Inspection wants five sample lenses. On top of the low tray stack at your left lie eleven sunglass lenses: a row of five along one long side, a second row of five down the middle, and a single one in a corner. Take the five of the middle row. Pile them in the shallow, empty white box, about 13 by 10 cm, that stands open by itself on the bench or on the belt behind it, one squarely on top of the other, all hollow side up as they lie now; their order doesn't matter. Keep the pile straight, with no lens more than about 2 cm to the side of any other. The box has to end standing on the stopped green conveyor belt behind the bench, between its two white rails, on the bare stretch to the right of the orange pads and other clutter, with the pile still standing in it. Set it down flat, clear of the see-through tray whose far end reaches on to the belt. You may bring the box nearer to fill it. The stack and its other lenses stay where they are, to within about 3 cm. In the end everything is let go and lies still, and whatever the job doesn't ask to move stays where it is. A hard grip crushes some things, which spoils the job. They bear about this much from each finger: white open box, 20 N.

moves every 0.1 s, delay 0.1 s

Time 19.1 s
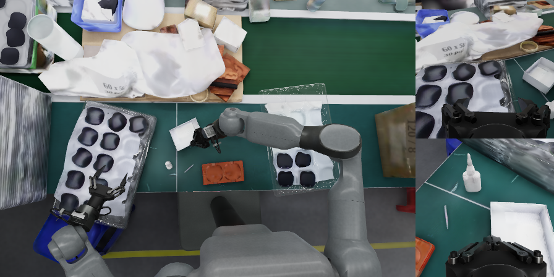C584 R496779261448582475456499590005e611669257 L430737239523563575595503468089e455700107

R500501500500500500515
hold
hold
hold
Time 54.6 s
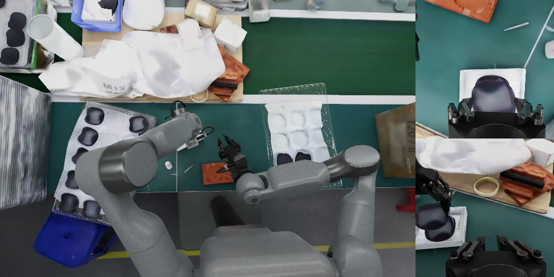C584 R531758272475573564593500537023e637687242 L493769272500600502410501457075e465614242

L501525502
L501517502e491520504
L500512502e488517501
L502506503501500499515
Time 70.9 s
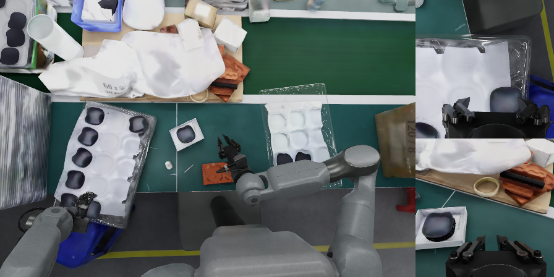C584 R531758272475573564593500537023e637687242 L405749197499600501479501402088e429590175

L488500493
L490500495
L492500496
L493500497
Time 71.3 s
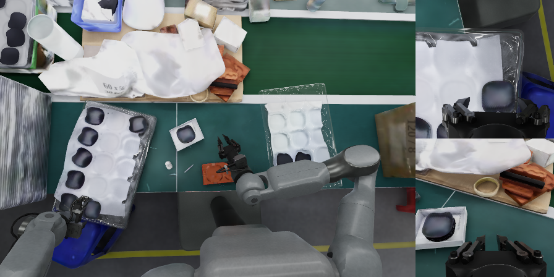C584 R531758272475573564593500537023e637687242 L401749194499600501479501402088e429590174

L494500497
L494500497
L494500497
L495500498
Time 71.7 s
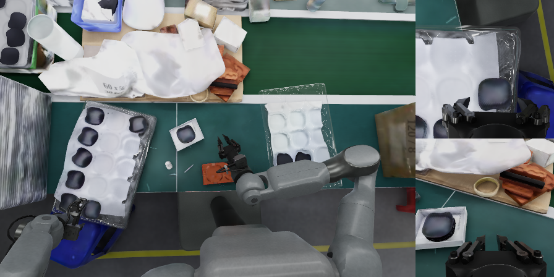C584 R531758272475573564593500537023e637687242 L399749192499600501479501402088e428590174

L496500499
L497500500
L498500501
hold
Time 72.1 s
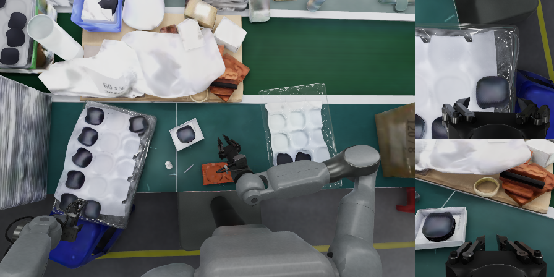C584 R531758272475573564593500537023e637687242 L398749192499600501479501402088e428591174

hold
L499512501
L499524500500499500500
L500526499
L498523500
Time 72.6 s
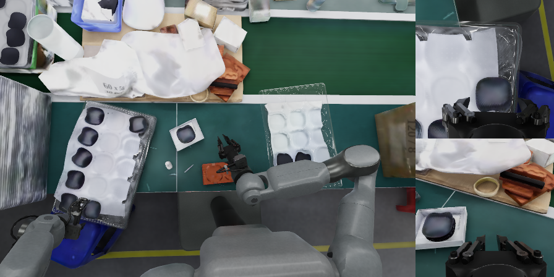C584 R531758272475573564593500537023e637687242 L398755192499600502480502402088e424595174

L498519500
L499516500
L498511500
L498508500
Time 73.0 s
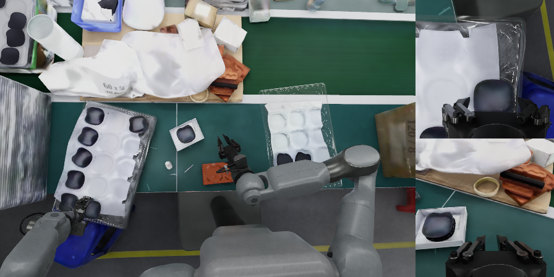C584 R531758272475573564593500537023e637687242 L398763192499600502480502402088e420601174

L498503499500500501493
L499500499500500501493
L500499499500500500489
L500499499500500500493
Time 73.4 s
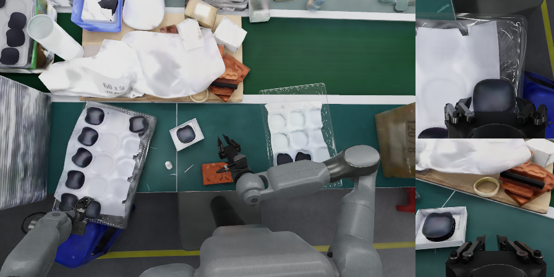C584 R531758272475573564593500537023e637687242 L397764192498600502480502402082e419603174

L500499499500500500483
L500499500500500500486
L500500500500500500488
L500500500500500500488
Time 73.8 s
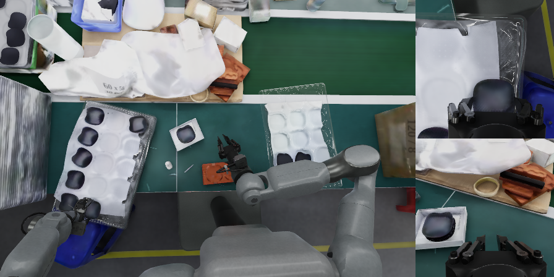C584 R531758272475573564593500537023e637687242 L397764192498600502480502402075e420602174

L500500500500500500488
L500494500
L500487500
L500474500
L501465500
L500477501
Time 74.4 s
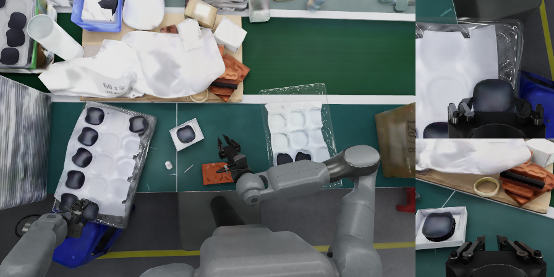C584 R531758272475573564593500537023e637687242 L397756192498600502480502402075e423597175

L501494500
L502501499
hold
hold
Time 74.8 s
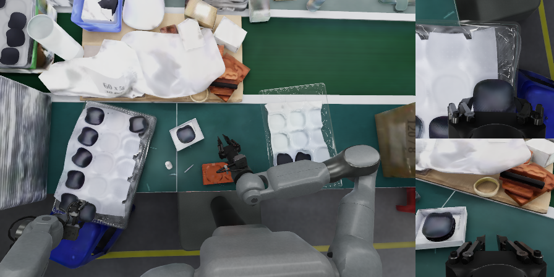C584 R531758272475573564593500537023e637687242 L397752192498600502480502402075e426593175

hold
L512500509500501500490
L524500519500502500490
L530500523500503500490
L529501522500506500490
L530501522500509500490
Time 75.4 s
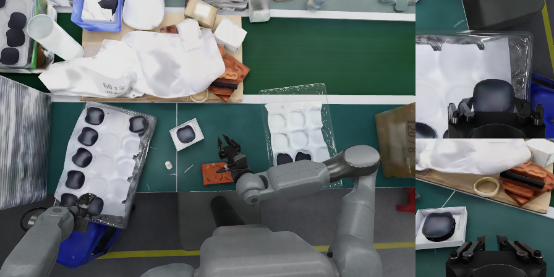C584 R531758272475573564593500537023e637687242 L406752199498600502477502403075e427593176

L529500521499509500490
L529500521499509500490
L528500522500509500490
L528501521500509499490
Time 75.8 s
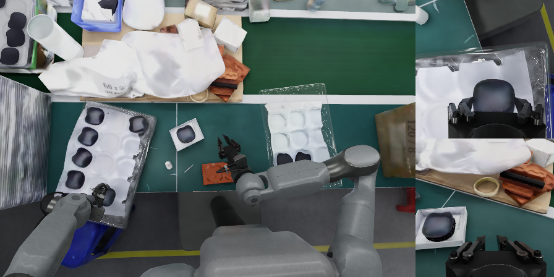C584 R531758272475573564593500537023e637687242 L417752208498600502465501406075e427593178

L529501521500509499490
L529501522500509500490
L529501522500509500490
L529501521500509500490
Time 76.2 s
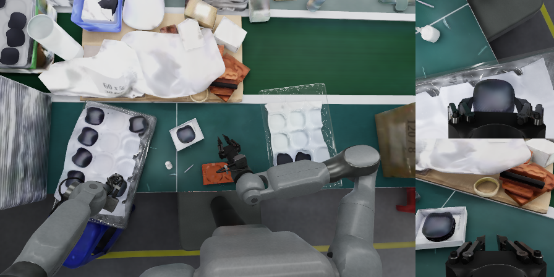C584 R531758272475573564593500537023e637687242 L427752218499600502454501411075e426595181

L530501522500510500490
L529501521500509500490
L529501522500509500490
L530501522500509500490
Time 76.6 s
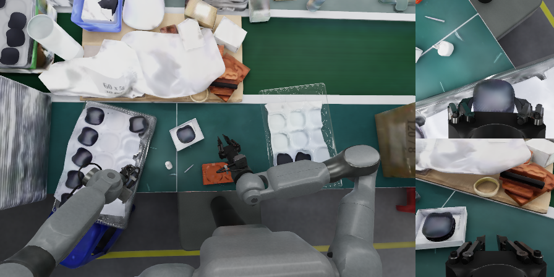C584 R531758272475573564593500537023e637687242 L438753227499600502443501418075e425598187

L529501521500509500490
L528501521500509500490
L528501522500509500490
L526501523500508500490
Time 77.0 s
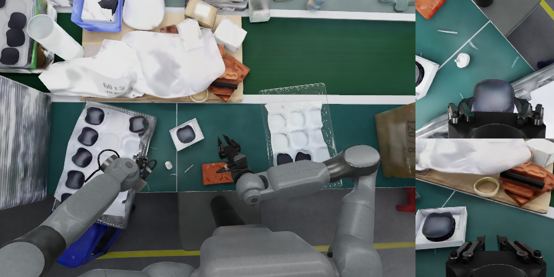C584 R531758272475573564593500537023e637687242 L450753235500600502433501426075e426601196

L526501523500508500490
L527500523500509500490
L527500522500509500490
L527501523500509500490
